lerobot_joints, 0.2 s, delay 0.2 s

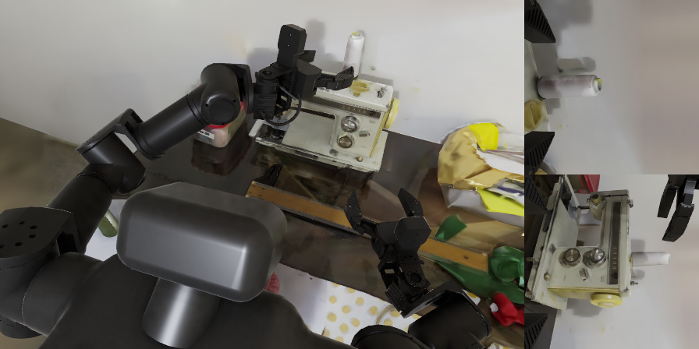R joints 31 -66 4 -133 -48 -11 -21, 474 -224 183, 93 34 -8, 35 -94 0, 108. L joints -71 22 -52 -95 75 37 40, 677 -62 366, 90 -40 -20, -40 -91 0, 101. Camera -70 -112 822, 61 19 -77, 30 -95 0
{"right_j1.pos": 30.7, "right_j2.pos": -66.5, "right_j3.pos": 4.5, "right_j4.pos": -132.8, "right_j5.pos": -48.1, "right_j6.pos": -11.2, "right_j7.pos": -21.5, "right_grip.pos": 100, "left_j1.pos": -70.9, "left_j2.pos": 22.4, "left_j3.pos": -52.3, "left_j4.pos": -95.2, "left_j5.pos": 75.1, "left_j6.pos": 37.3, "left_j7.pos": 40.0, "left_grip.pos": 93}

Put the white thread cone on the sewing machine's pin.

{"done": true}
